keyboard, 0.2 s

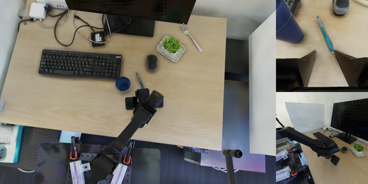R 26 1143 241, -6 82 57, 100 2 8, 51. Camera 1158, 0 97 23, 100 0 0

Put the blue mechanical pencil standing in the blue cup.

> a8 s4 k1 q1 x1
